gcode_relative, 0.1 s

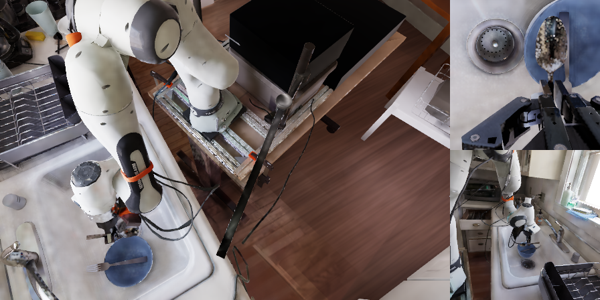R 520 122 -14, 25 11 -96, 48 85 22, 11. Camera 358 475 918, -30 -31 -90, -72 70 0

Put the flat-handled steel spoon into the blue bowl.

G91 G1 X4.3 Y6.1 Z-15.1 A-0.6 B-0.8 C0.6 S0.3
